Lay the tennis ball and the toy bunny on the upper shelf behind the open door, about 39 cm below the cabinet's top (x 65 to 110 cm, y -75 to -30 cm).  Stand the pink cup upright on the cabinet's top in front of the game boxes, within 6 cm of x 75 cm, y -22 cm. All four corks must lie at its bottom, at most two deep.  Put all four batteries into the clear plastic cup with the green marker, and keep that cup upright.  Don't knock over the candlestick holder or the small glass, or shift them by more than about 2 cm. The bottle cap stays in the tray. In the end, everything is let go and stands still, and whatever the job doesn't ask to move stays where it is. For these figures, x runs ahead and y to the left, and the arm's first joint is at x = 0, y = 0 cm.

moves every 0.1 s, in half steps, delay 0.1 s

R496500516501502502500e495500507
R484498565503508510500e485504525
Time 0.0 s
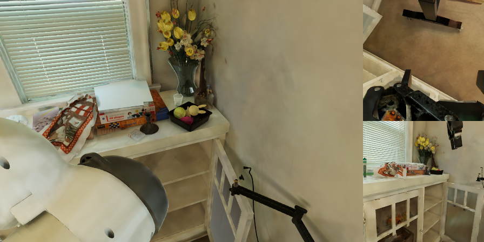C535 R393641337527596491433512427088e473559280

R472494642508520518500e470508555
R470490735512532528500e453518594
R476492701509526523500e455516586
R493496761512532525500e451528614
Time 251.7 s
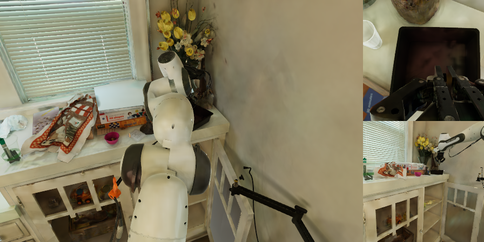C535 R509649499527584547575512435012e490604349

R412500456497502499490
R415496445
R418494439495504496490
R422494434495504496490
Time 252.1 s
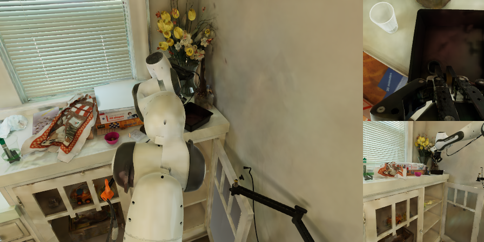C535 R494650497525585547576512436012e486600347

R424496433497506495490
R452498442497506495490
R450500441497506495490
R447500441498506497490
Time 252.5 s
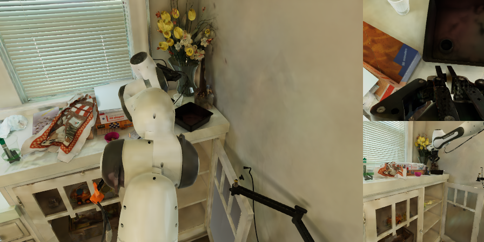C535 R482649492525585545577511437012e482594343

R435500436497506495490
R452498445497504495490
R448498442497504495490
R446498439497506495490
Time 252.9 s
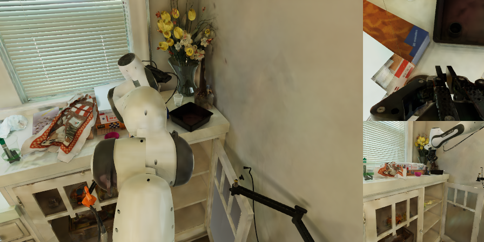C535 R471649488525586545577511437012e479591341

R437498435497506495490
R454498441497506495490
R450498439495506496490
R449498437494506494490
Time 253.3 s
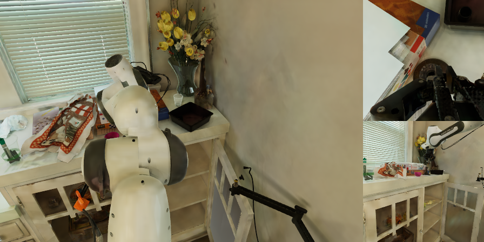C535 R461649484524586545577511437012e475589339

R438498434494506494490
R454498441496506493490
R450496441497506495490
R447496441497506495490
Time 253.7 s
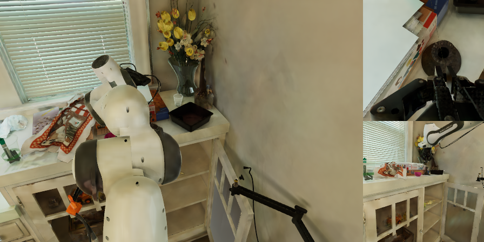C535 R450650479524587544577510438011e472587337

R438496437496506493490
R455496443496506493490
R451496443496506493490
R448496442497506495490
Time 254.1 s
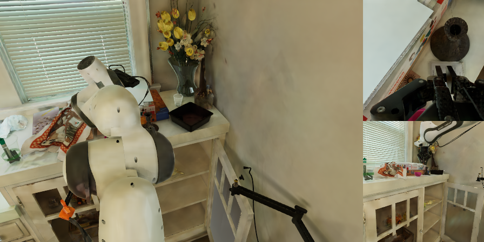C535 R439650474524587542578509438011e469586336

R440496440497506495490
R458496448499506494490
R456498449499506494490
R452502449499506494490
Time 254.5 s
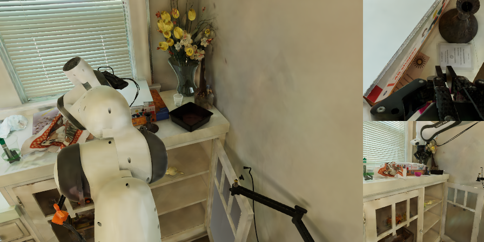C535 R429650470524588542578508438011e465586335

R446504448499506494490
R448526451498506492490
R456550456499506494490
R480572470499506494490
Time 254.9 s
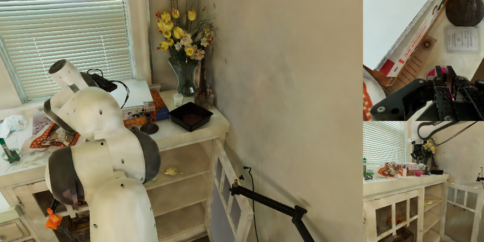C535 R418652464524588540578507438011e462587334

R502584483500506493490
R515580494502504496490
R517572497503504498490
R517558497
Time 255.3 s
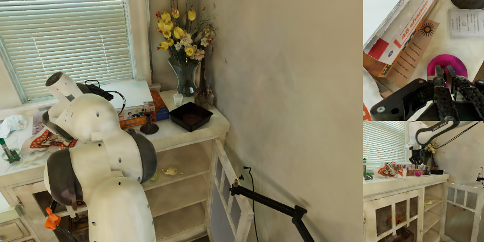C535 R417665463526589538577505437011e460589336

R516548495505504497490
R512528493505502497490
R509516492505502497490
R509504492506502499514
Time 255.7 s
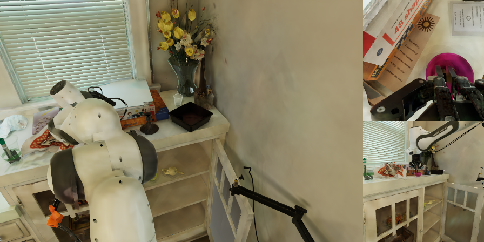C535 R418671463527589538577504437011e461591337

R509500492506502499509
R511500491506502499509
R511500491
R512500488
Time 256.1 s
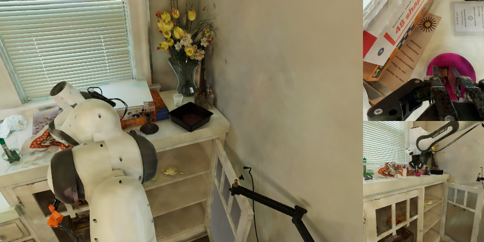C535 R418671464527588540577505436020e461590337

R511498487
R507496489
R504496491
R500498496
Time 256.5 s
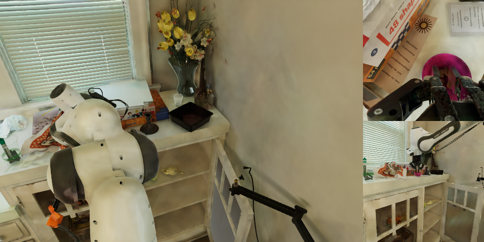C535 R419671463527587541577506436020e461589336

hold
R497478499498500501540
R496456500497500502540
R489422485490500506540
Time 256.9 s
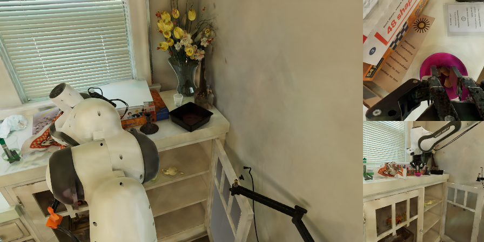C535 R419669462527587541577506436032e462587334

R484398468482500513540
R475382450473498518540
R472374440470496520538
R478412455476494514529
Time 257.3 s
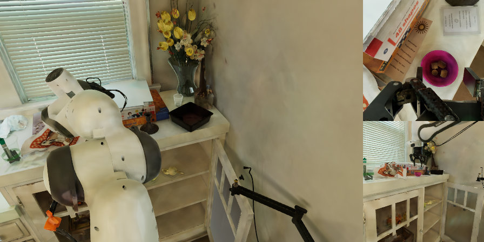C535 R417653457521591535575507434068e463583331

R485452474482494508520
R489492490486496504511
R491512496488496503500
R490514499489496504500
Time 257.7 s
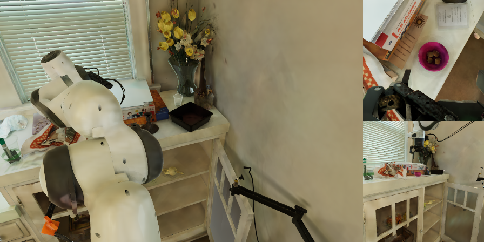C535 R416645453519593532575507435089e464581329

R489510502489496504500
R491504505492496502500
R492494510
R492490510
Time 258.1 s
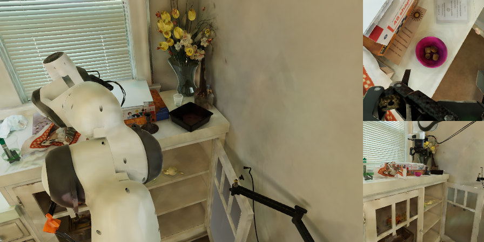C535 R416648453518594527577504436089e464582330

R495488507
R498490504
R500494500
hold
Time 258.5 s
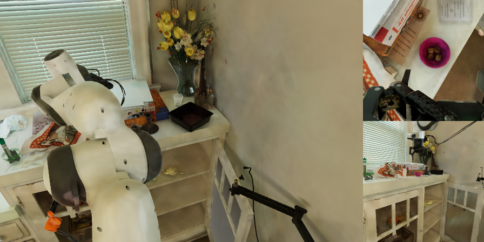C535 R415647454517595528577505436089e464583332

hold
hold
hold
hold
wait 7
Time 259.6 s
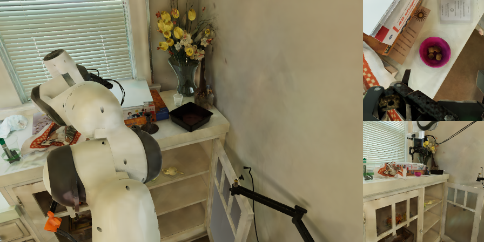C535 R415647454517595527577505436089e464583332

hold
hold
hold
hold
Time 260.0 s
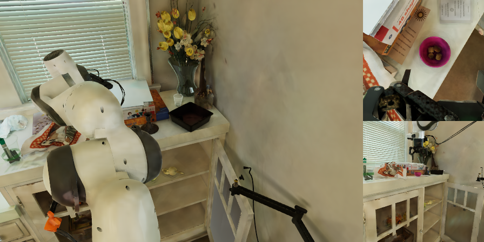C535 R415647453517595527577505436089e464583332

done
